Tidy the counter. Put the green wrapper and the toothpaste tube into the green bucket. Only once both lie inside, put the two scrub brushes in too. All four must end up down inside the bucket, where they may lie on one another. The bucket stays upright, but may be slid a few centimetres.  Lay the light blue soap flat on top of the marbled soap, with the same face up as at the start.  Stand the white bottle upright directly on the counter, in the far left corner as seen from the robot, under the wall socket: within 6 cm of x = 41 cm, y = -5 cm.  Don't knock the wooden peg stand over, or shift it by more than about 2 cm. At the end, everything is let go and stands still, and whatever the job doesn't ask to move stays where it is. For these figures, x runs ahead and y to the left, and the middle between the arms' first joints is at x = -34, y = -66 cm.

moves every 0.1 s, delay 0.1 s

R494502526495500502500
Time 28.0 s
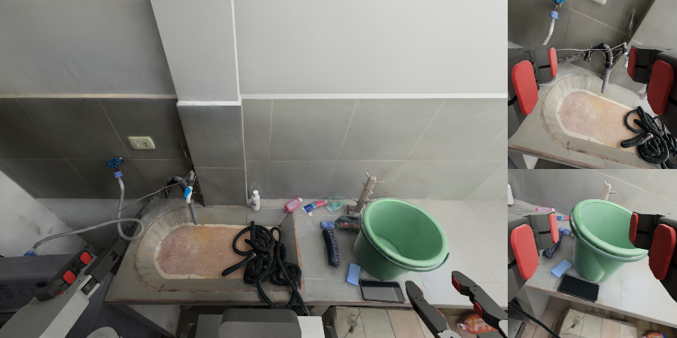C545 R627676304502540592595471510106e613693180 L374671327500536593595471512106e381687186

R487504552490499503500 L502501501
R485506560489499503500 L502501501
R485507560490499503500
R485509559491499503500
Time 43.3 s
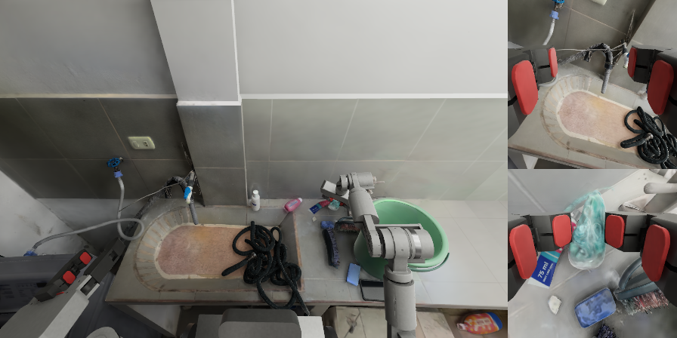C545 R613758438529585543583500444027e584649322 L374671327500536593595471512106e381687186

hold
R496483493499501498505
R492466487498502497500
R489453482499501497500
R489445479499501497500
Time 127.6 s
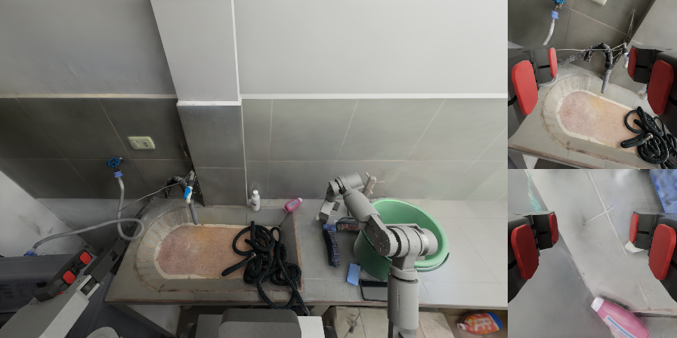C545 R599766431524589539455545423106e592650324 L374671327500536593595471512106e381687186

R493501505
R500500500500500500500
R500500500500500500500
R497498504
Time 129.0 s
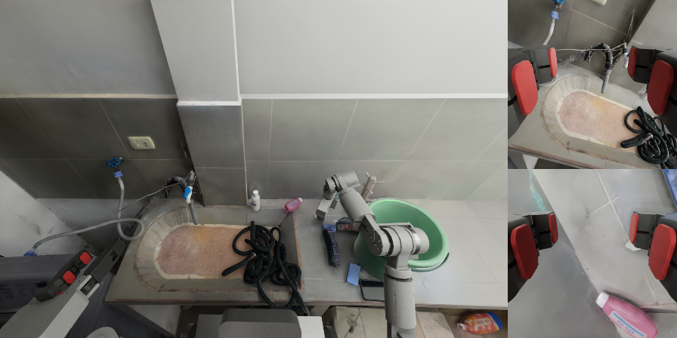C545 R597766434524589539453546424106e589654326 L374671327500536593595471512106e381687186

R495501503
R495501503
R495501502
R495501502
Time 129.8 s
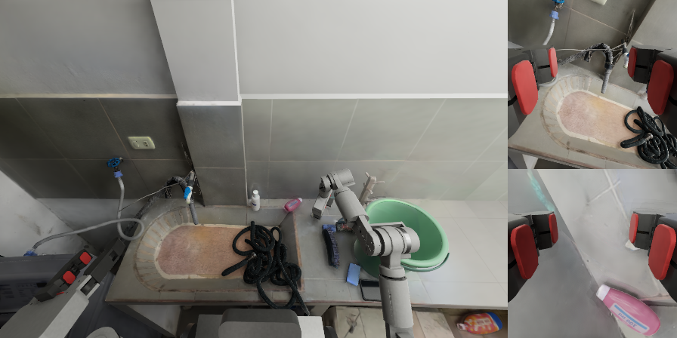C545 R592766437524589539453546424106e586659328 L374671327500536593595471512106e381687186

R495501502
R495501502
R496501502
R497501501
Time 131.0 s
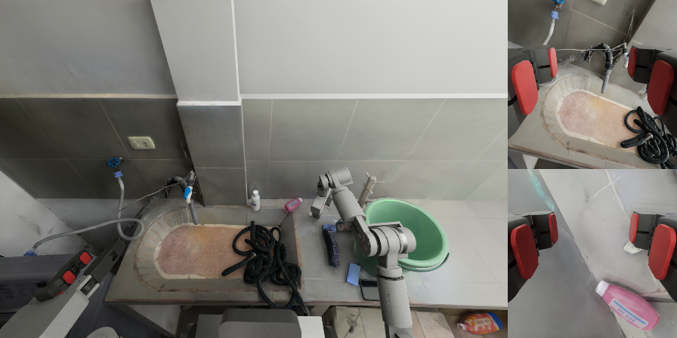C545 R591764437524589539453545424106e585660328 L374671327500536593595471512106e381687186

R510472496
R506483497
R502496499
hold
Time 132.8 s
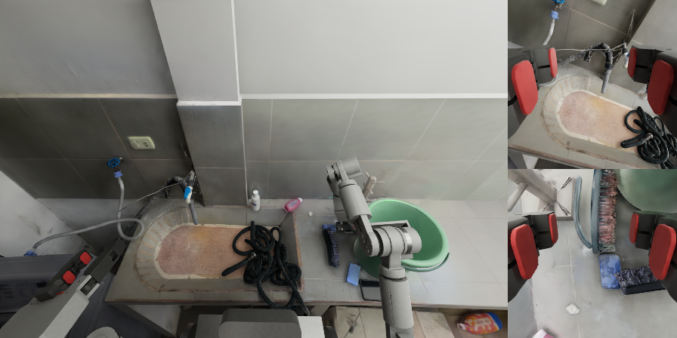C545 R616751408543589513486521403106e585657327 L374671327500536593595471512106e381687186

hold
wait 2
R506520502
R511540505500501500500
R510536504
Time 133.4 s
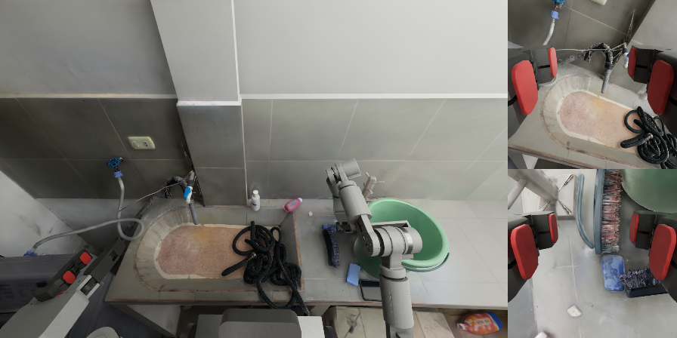C545 R617756409543589514486522403106e586657327 L374671327500536593595471512106e381687186

R507526502
R504517502
R503512501
R502506500
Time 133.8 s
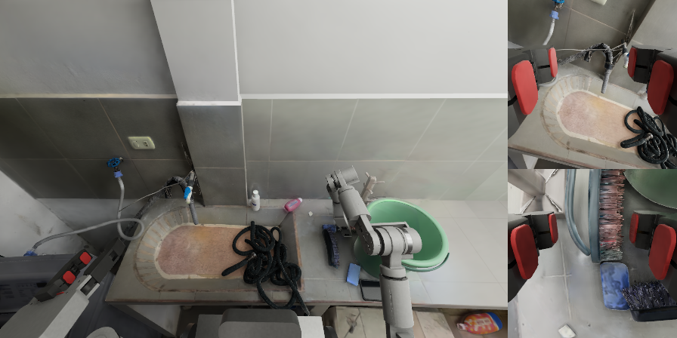C545 R620766410543589513485521403106e587659329 L374671327500536593595471512106e381687186

hold
hold
hold
R500500500500500500493
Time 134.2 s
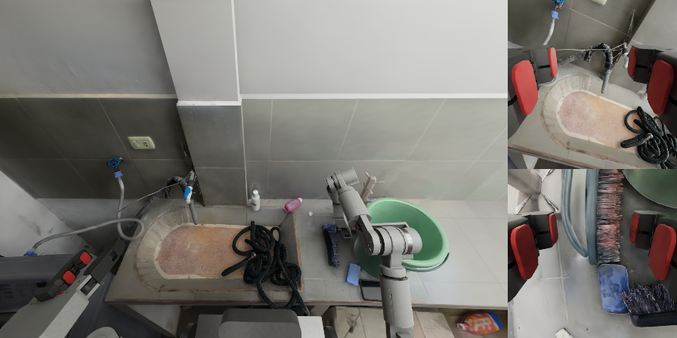C545 R620768410543589513485521403106e588659329 L374671327500536593595471512106e381687186

R500500500500500500493
R500500500500500500487
R500500500500500500487
R500500500500500500487
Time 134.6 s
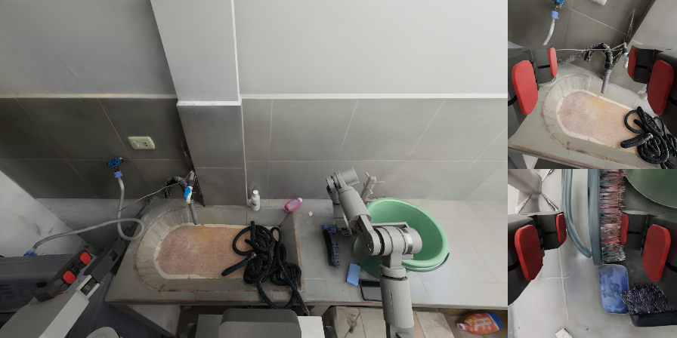C545 R620768410543589513485521403081e588659329 L374671327500536593595471512106e381687186

R500500500500500500487
R500500500500500500487
R500500500500500500487
R500500500500500500487
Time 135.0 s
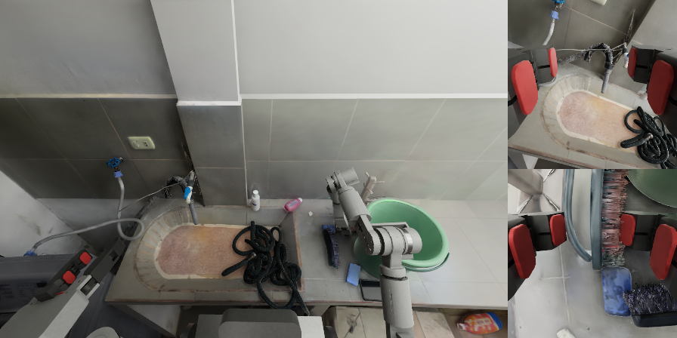C545 R620767410543589513485521403059e588659329 L374671327500536593595471512106e381687186

R500500500500500500487
R500500500500500500487
R500500500500500500487
R500500500500500500493
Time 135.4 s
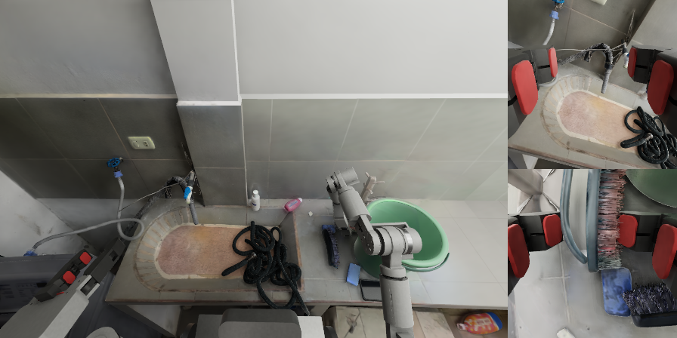C545 R620767410543589513485521403050e588660329 L374671327500536593595471512106e381687186

R500500500500500500493
R500500500500500500493
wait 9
R498490503
R496479505
R491465507501500501490
R487455508501499502490
R477450504503497506490
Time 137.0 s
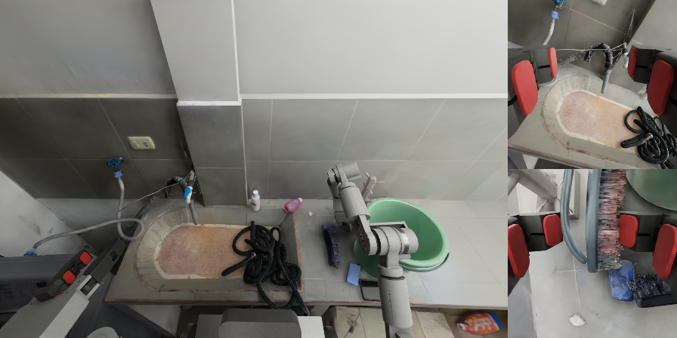C545 R618759412543589513485522404050e587662330 L374671327500536593595471512106e381687186

R469450499505496509490
R468445497507496509490
R470443494507496509490
R479442489506496505490
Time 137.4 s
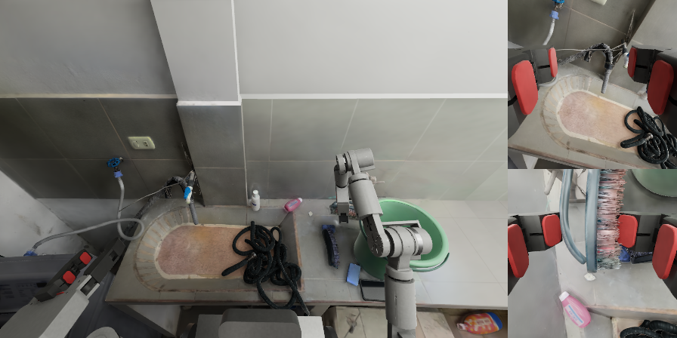C545 R605734413530592523488528405049e588649322 L374671327500536593595471512106e381687186

R487440485505496501490e496466468
R498440482505496497490e491470468
R504440481505496494490
R512441481505496491490
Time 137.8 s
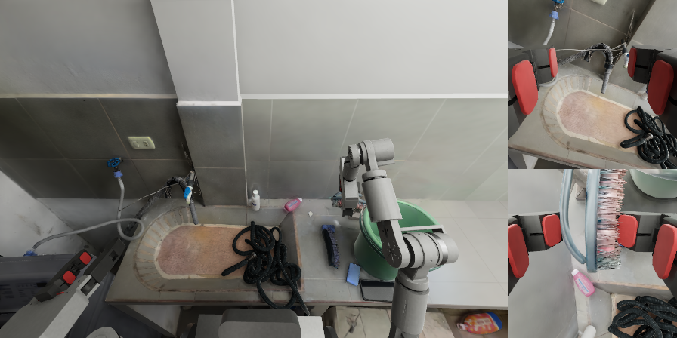C545 R601709406529590532493535407049e588635309 L374671327500536593595471512106e381687186

R516442480504496490490
R525449477502497492490
R533459474500498494490
R530475479499499497490
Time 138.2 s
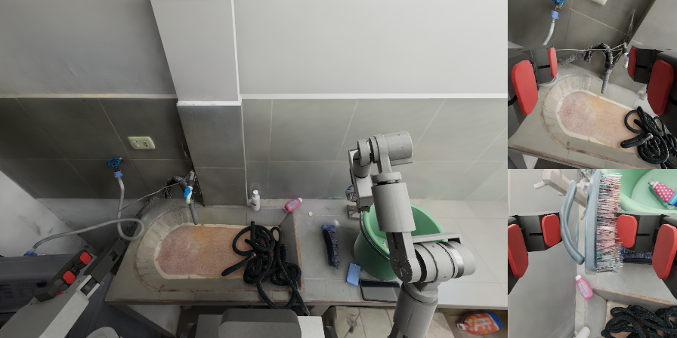C545 R609686396538585537503539408048e586628300 L374671327500536593595471512106e381687186

R524491484497499499490
R513498491
R503499498
hold
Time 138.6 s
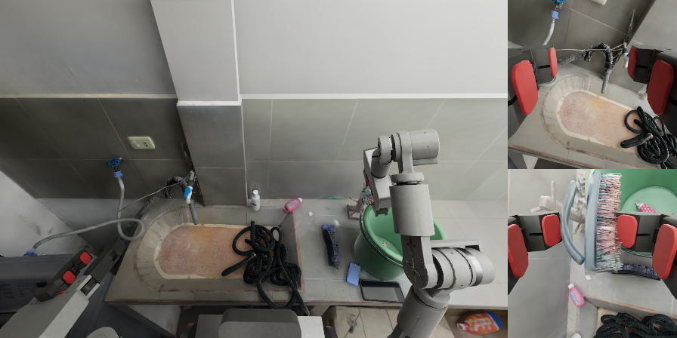C545 R618682390539585535504536407048e590625296 L374671327500536593595471512106e381687186

hold
hold
hold
R514509491497502502490
R528517483494503505490
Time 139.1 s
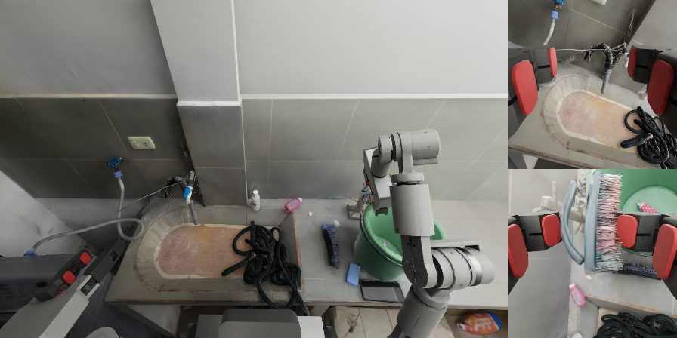C545 R618682390539585534504536407048e591625296 L374671327500536593595471512106e381687186

R538526477491504507490
R541533474489505508490
R537540476490506508490
R532547478490506507490
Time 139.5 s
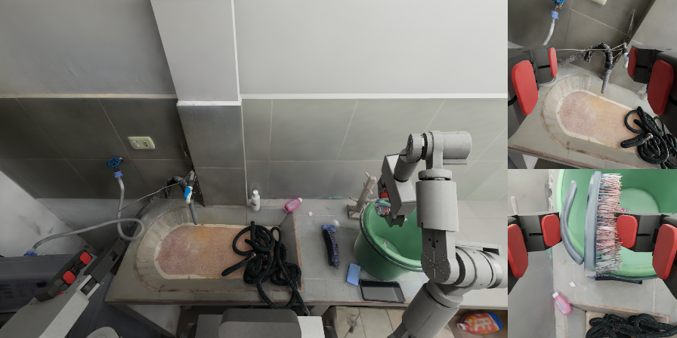C545 R634694380532593520495523403048e603626298 L374671327500536593595471512106e381687186

R524551482491506506490
R518555485491506506490
R513558487492505505490
R509559490493505504490e510506507
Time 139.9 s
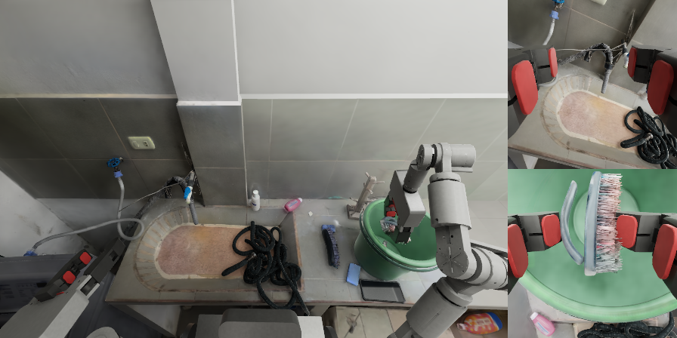C545 R643717372524597505485508401047e614629301 L374671327500536593595471512106e381687186

R507558493495504502490e506505506
R505557496497503501490
R502547499
R501538500
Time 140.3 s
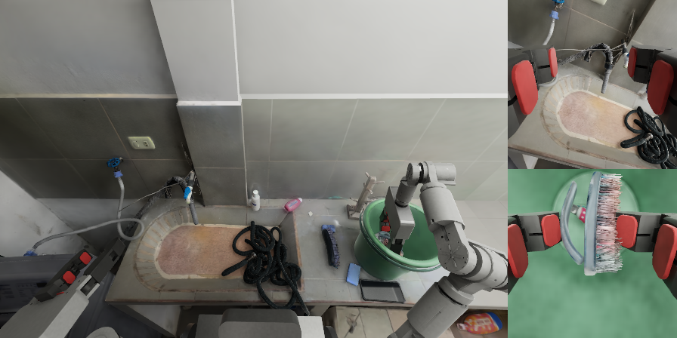C545 R646741369521598497480501402047e618631304 L374671327500536593595471512106e381687186

R501529500
R500522500
R500512500
R500503500
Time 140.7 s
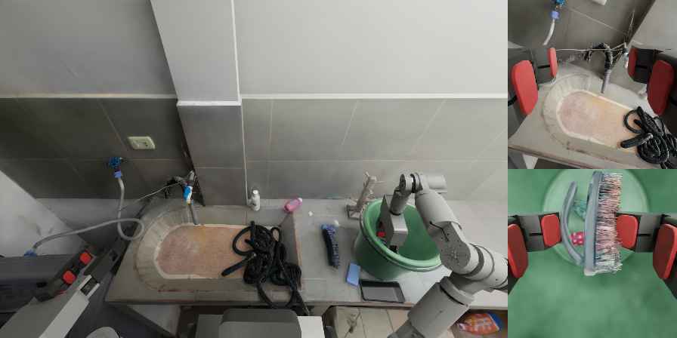C545 R646752369521598497480501402047e620632304 L374671327500536593595471512106e381687186

hold
hold
hold
hold
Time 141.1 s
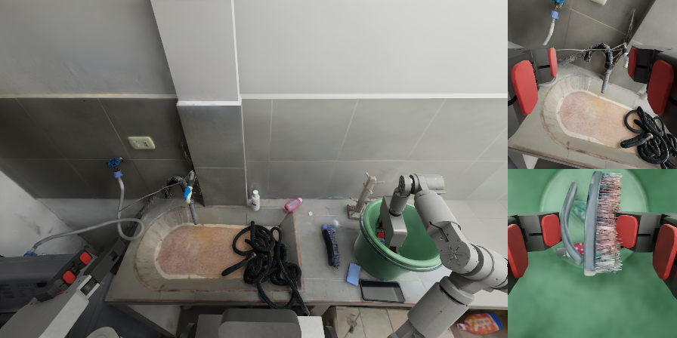C545 R646753369521598497480501402047e620633305 L374671327500536593595471512106e381687186

hold
R500500500500500500540
R500500501500500500540
R500500500500500500540
R500500500500500500533
R500500500500500500517
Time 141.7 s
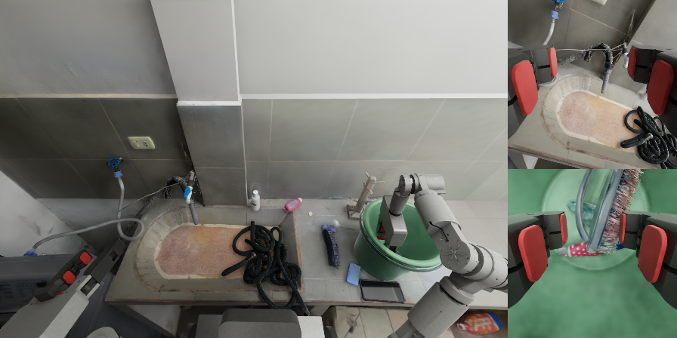C545 R646753370521598497480501402099e620633305 L374671327500536593595471512106e381687186

hold
hold
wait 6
R500483500
R500465500
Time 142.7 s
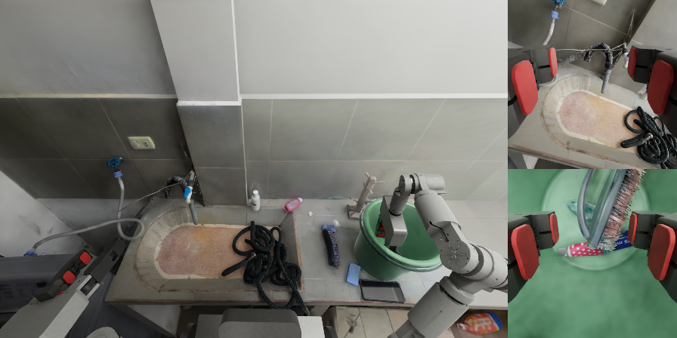C545 R646752369521598497480501402106e620632304 L374671327500536593595471512106e381687186

R498451499501497500500
R495442498501494500500
R492439497502491500500
R488441496503489500500
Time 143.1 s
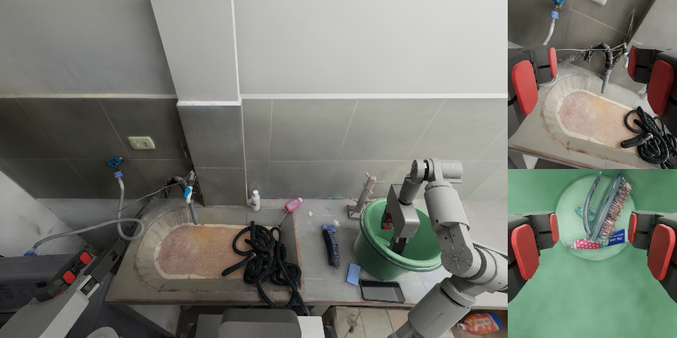C545 R645730369521598500486503401106e617629301 L374671327500536593595471512106e381687186

R483442496503486500500
R478443495503484499500e482490487
R468449495502481499500e477490488
R459455497502479498500
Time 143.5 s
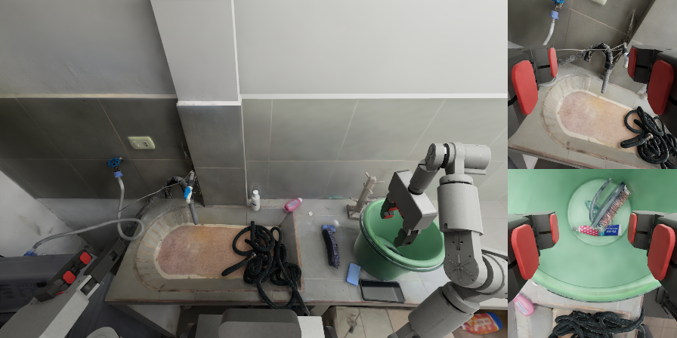C545 R637705368520597509508507401106e611625295 L374671327500536593595471512106e381687186

R450469500500477497500
R444480501498475496500
R441494504497474496500
R440503505496474496500
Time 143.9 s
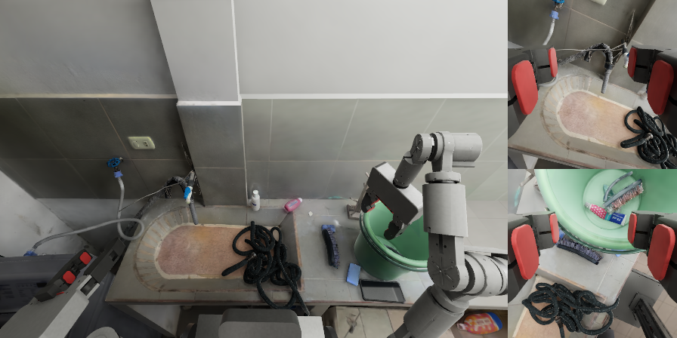C545 R615693368521597515543505410106e600624294 L374671327500536593595471512106e381687186

R442514507494473496500
R444522508493472496500
R453533510492471498500
R462542512491471499500
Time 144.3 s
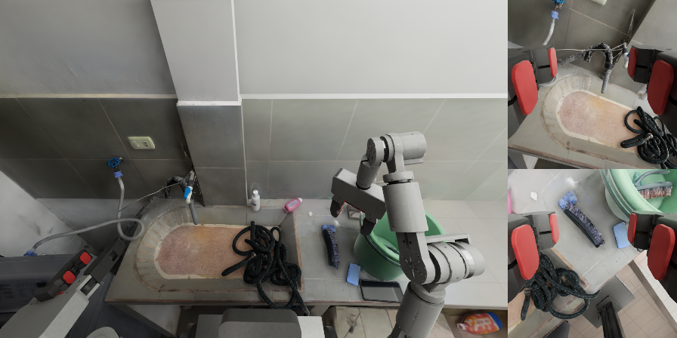C545 R590700372519597515576495435106e590628301 L374671327500536593595471512106e381687186

R476550514489472500500
R486556514487473501500e496528534
R498559513487476503500e502532537
R508559511487479504500
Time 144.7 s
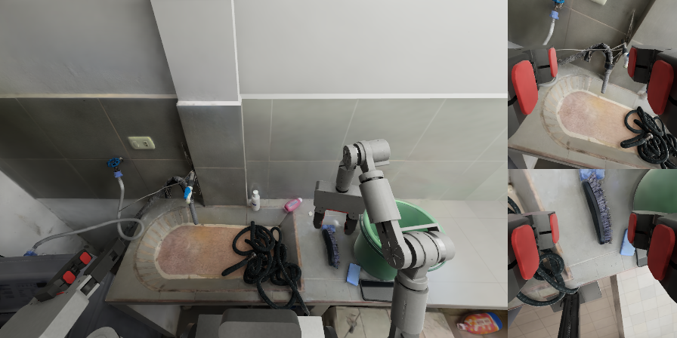C545 R581722377513599505596488474106e589638312 L374671327500536593595471512106e381687186

R513557507488484504500
R517556505489488504500
R511544502493493503500e509525518
R504535499497498501500
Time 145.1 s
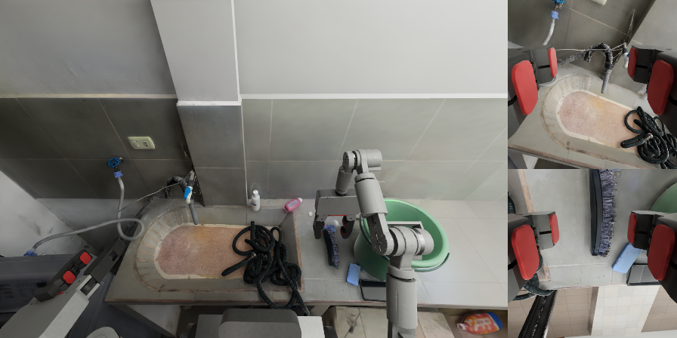C545 R587746381508599491600492497106e593653326 L374671327500536593595471512106e381687186

R502517500
R500504501
hold
hold
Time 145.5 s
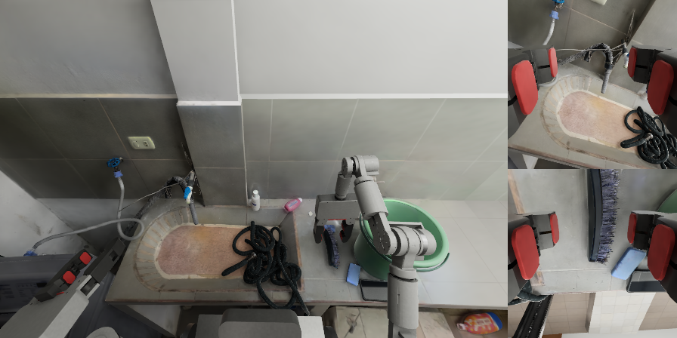C545 R588752380508599490600492499106e595653326 L374671327500536593595471512106e381687186

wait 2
R502520498
R503541497499499501500
R502536499
R502526499
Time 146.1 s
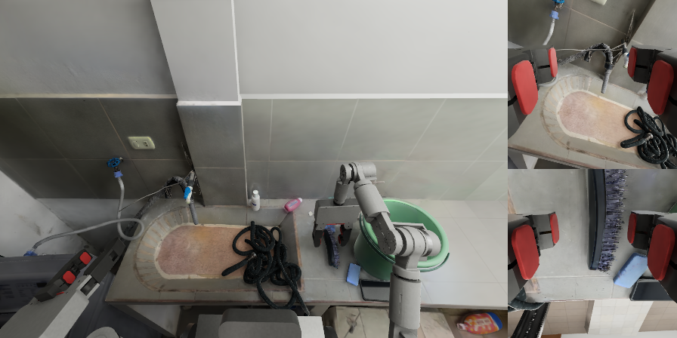C545 R588762380507599489600493500106e597652325 L374671327500536593595471512106e381687186

R501517499
R501512500
R500506500
hold
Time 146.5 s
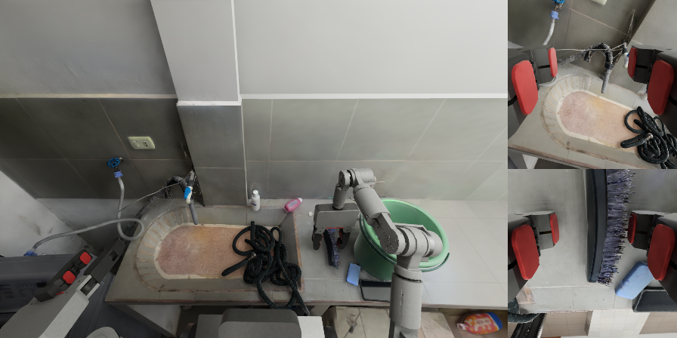C545 R588769380507599489600493500106e599652326 L374671327500536593595471512106e381687186

hold
hold
R500500500500501500492
R500500500500500500492
R500500500500500500484
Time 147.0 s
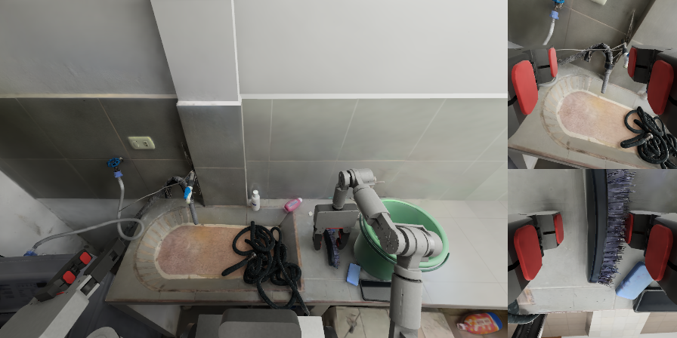C545 R588769380507599489600493499093e599652326 L374671327500536593595471512106e381687186

R500500500500500500484
R500500500500500500484
R500500500500500500484
R500500500500500500484
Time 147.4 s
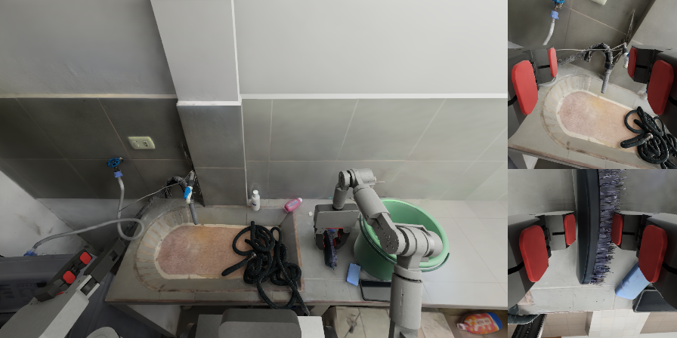C545 R589769380507599489600493499055e599652326 L374671327500536593595471512106e381687186

R500500500500500500484
R500500500500500500484
R500500500500500500489
R500500500500500500490
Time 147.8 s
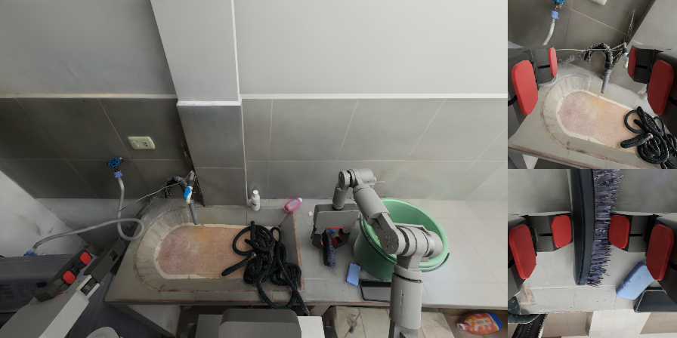C545 R588769380507599489600493499025e599652326 L374671327500536593595471512106e381687186

R500500500500500500491
R500500500500500500492
R500500500500500500492
R500500500500500500495
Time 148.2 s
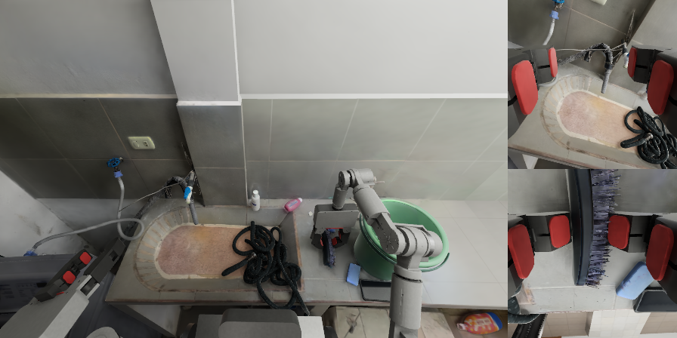C545 R588769380507599489600493499022e599652326 L374671327500536593595471512106e381687186

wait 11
R500489500
R500479500
R499464500501500500491
R498451499501500499492
R495443496503501498492
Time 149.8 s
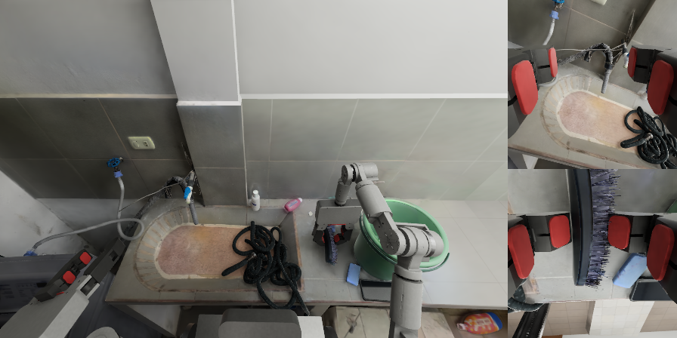C545 R589758380507599490600493498021e598650324 L374671327500536593595471512106e381687186

R492440493505501497492
R493438492507501495492
R494438491508501495492
R501439489509501495492
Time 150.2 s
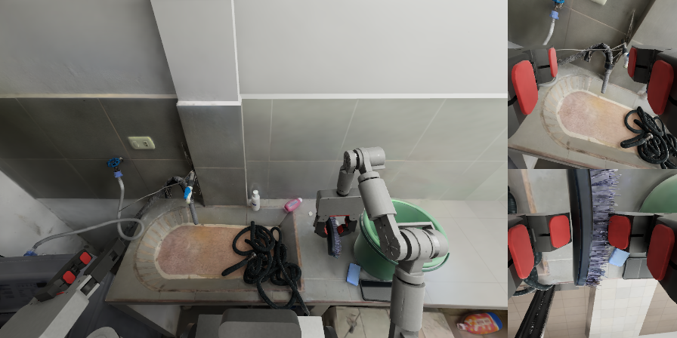C545 R586732377512599498599488497021e592641316 L374671327500536593595471512106e381687186

R507439488509502495492
R515440488509502495492e492475468
R521443487509501496493e496477467
R529446489508500496493
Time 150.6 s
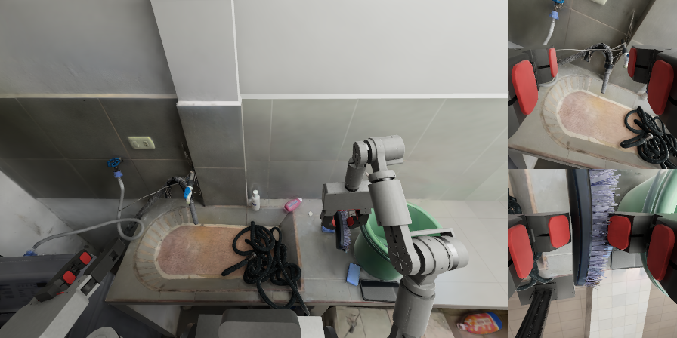C545 R590706372520597511598481492019e589631304 L374671327500536593595471512106e381687186

R537450491508500496493
R546462495506500497494
R551471499504499498494
R542485501
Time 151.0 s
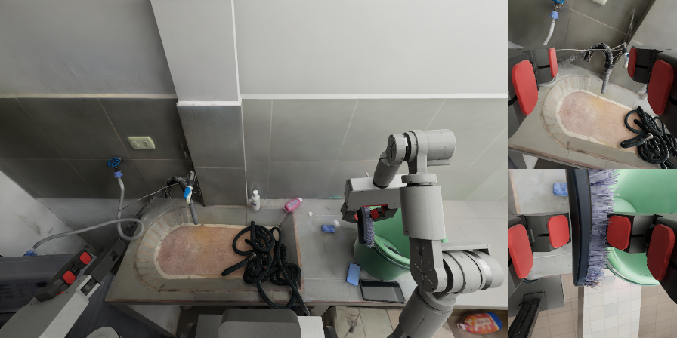C545 R607688368525595520597477491018e593624294 L374671327500536593595471512106e381687186

R530495501
R515498501
R504500501
hold
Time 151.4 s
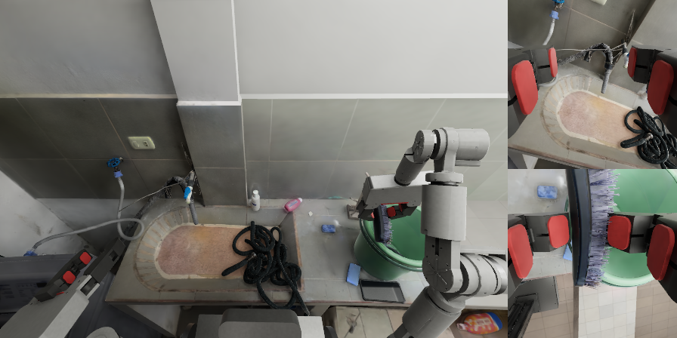C545 R618685368525595521597476490018e598623293 L374671327500536593595471512106e381687186

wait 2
R516507502498499501495
R532515504496499502495
R542527503493501504495
R545536502492503505495
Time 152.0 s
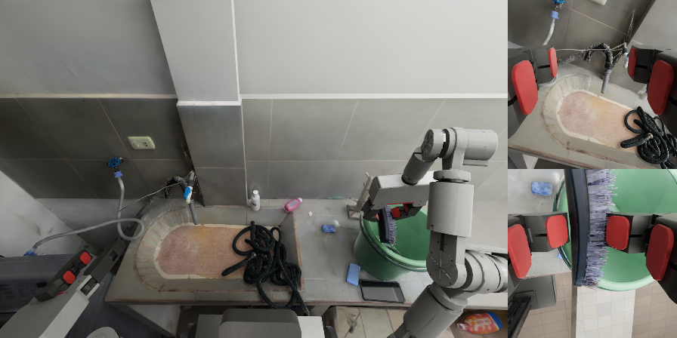C545 R626689370523596517597478493017e604626297 L374671327500536593595471512106e381687186

R539546499490505507496
R532551497489506508496
R524556498489506508496
R517559497489506508496
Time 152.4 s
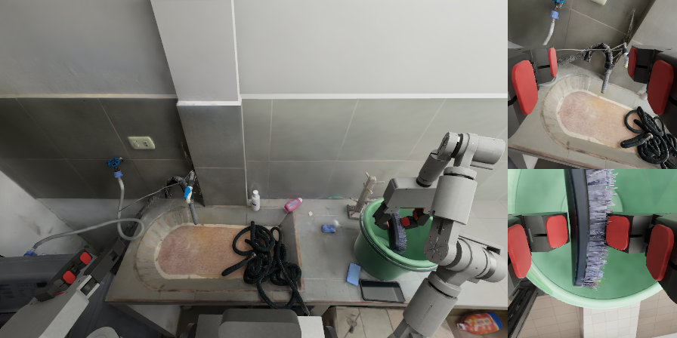C545 R642709369513599502598487488017e616638312 L374671327500536593595471512106e381687186

R511559498491505507496
R508557500492503505496
R503547500495501503496
R500539500
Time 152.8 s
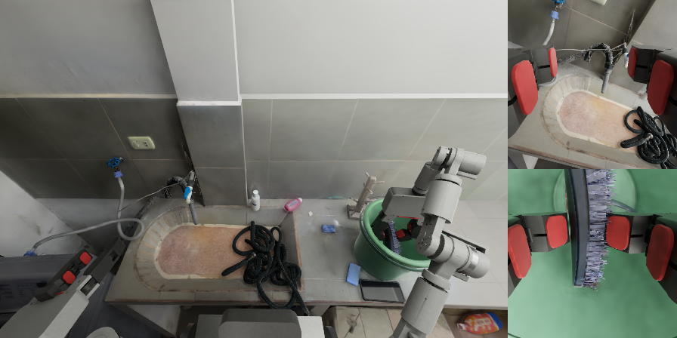C545 R647733369504599489598494483017e623652322 L374671327500536593595471512106e381687186

R500529500e500466475
R501521501e496481487
R499510502
R500502501
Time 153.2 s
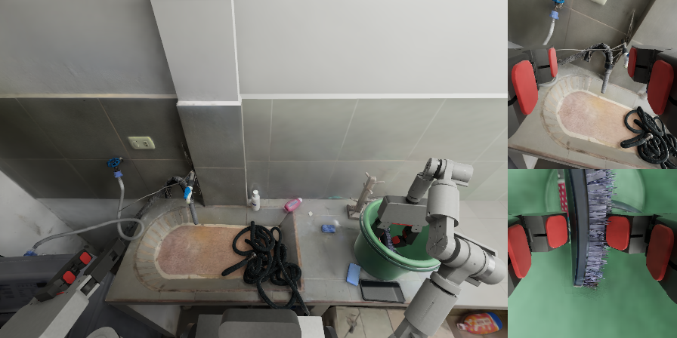C545 R647744369504599488598494483016e624645317 L374671327500536593595471512106e381687186

hold
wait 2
R500500500500501500540
R500500500500501500540
R500500500500500500540
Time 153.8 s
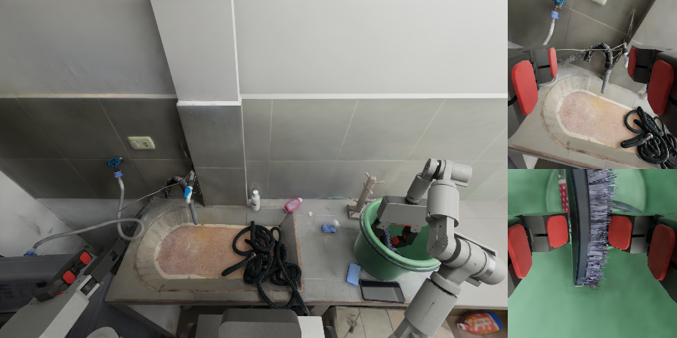C545 R647744369504599489598494483035e624645316 L374671327500536593595471512106e381687186

R500500500500500500540
R501500500500500500540
R500500500500500500527
R500500500500500500510
